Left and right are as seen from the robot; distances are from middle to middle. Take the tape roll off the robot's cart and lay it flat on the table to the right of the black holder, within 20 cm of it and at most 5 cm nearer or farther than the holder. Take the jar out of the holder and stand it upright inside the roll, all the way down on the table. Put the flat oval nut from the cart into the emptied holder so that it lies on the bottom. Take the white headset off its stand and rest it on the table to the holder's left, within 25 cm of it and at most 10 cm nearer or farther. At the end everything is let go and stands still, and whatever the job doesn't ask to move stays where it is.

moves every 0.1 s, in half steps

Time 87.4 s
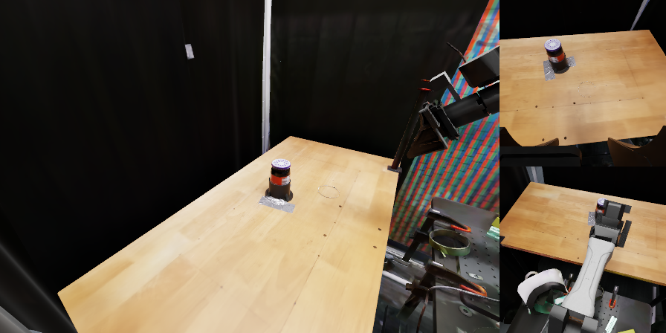C529 R608558372445568549566500575074

R513514492497498497460
R524526482495496494460
R554556469491494489474
R578590453485492481500
R603626438477490472510
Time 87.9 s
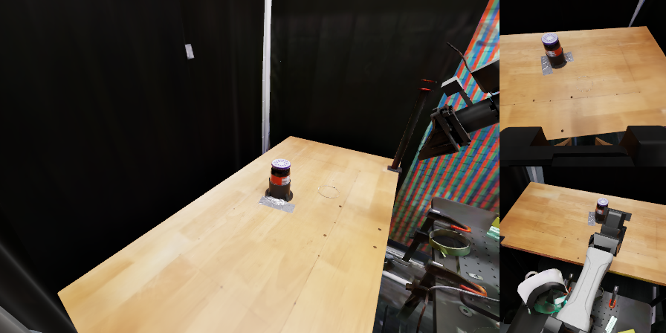C529 R616562369446569549567499574035

R617640428472486468500
R628648418471486466500
R632648413469486465500
R619636416470486468500
R608624423471488472500
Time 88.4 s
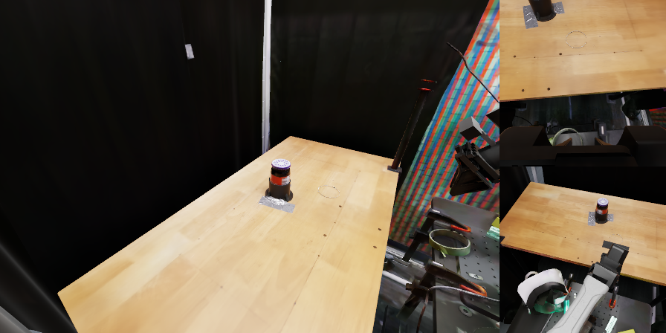C529 R639584359457580541566497575034

R589606431472490477500
R576594438475492480500
R557576446476496484500
R545564451478498489500
R528546458480498492500
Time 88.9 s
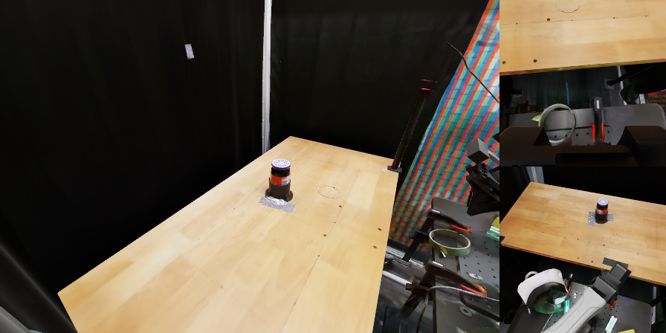C529 R651595354464586537567496574034

R518538462481496494500
R511532464483496495500
R511532464483496495500
R511532464483496495500
R511532464481496494500
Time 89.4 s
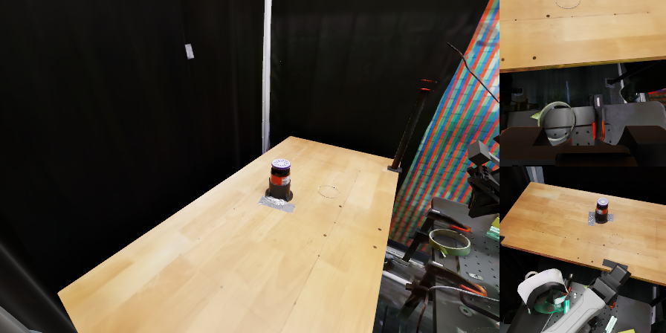C529 R652596352464587535567497575034

R510528468483496495500
R507518479489498496500
R504510489494500498500
R501504496
hold
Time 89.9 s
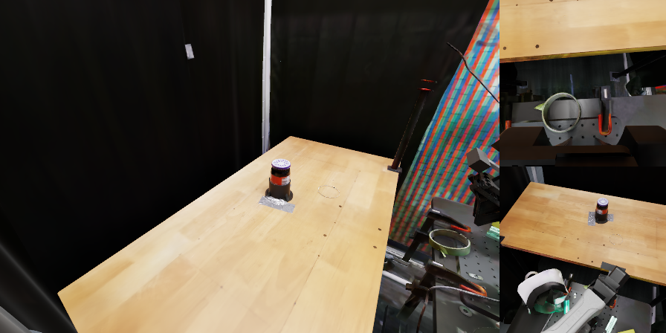C529 R653599349465589530566500576034

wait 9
R483498522508502507500
R469498540519506514500
R450508553525506520500
R438514558530504526500
R440520552528502523500
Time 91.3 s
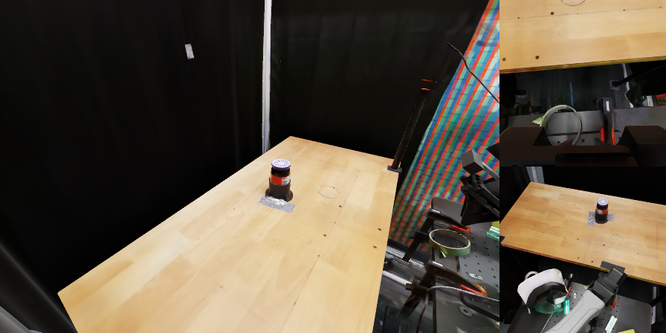C529 R647603353459584536566500575034

R445522548527502521500
R458524539521502515500
R471528533517502512500
R483530526513504506500
R490532520510502503500
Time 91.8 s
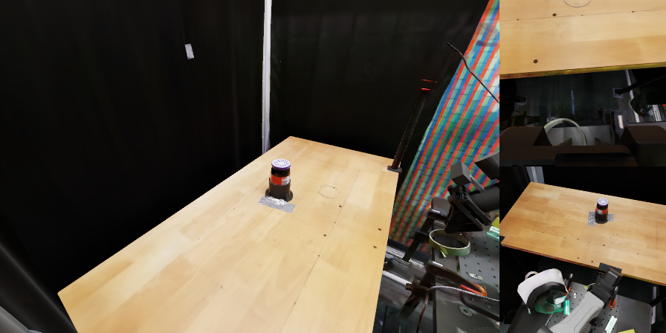C529 R643612354455581537565501576034

R494528513506502502500
R500524508504502499500
R499512510
R498502514506502500500
R495494517508502500500
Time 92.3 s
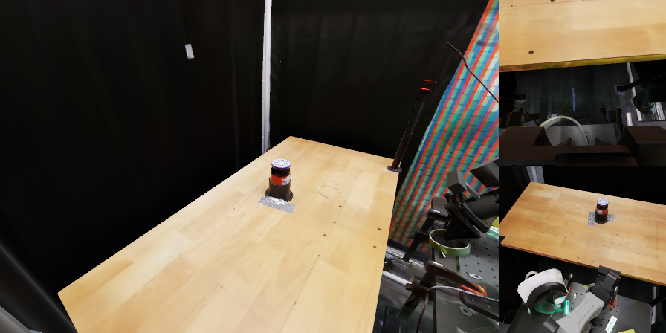C529 R643617353456582536565502576034

R495494515508502500500
R495494515508502500500
R495494515508502500500
R498494514506504502500
R500496508
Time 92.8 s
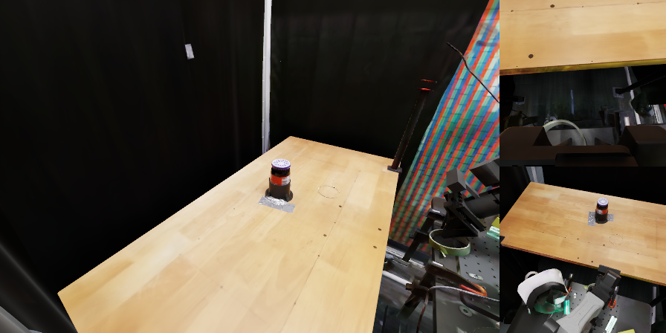C529 R643617354455581538565500576034

R501498504
hold
hold
hold
R500500500500500500466
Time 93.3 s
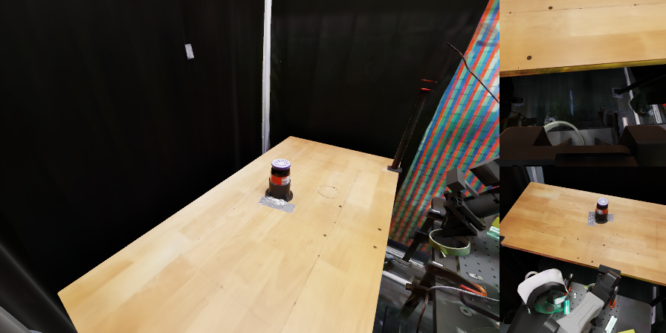C529 R643616355456581539566500575027

R500500500500500500466
R500500500500500500480
hold
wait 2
R509494486491500495497
R517488472485500489497
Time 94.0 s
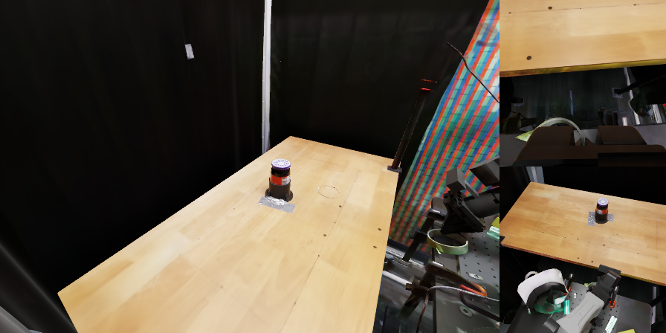C529 R643616355456581539566500575004

R507448485488502492497
R495410503495504496497
R452380554510506509497
R419372590520508517497
R396404612519510519497
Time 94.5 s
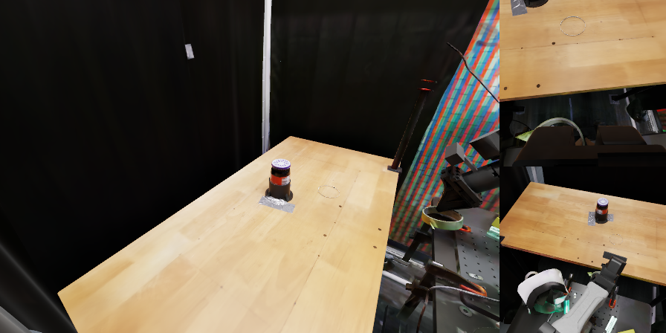C529 R635599363454578543568499574004

R382434624519510519497
R376456629517512518497
R370454633519512519497
R365446638521512521497
R363446637521510521497
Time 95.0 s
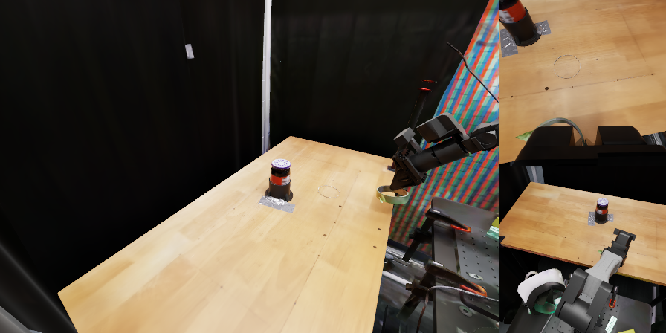C529 R616597383454575547571500570004

R366454634519510519497
R369462631516508516497
R372480628513506512497
R375492624510504509497
R379514619505502506497
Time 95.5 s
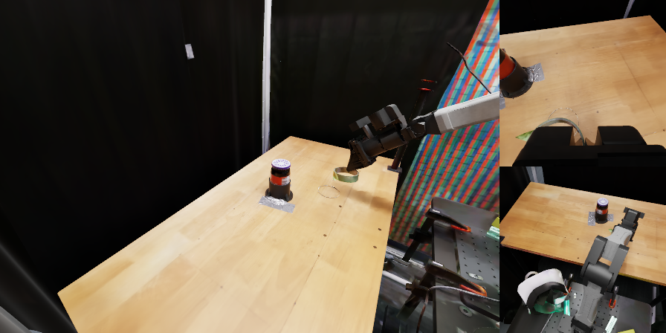C529 R588595412451567555575500566004

R383530614
R394542603499500497497
R404552592494500494497
R420556576495500496497
R432558563497498497497
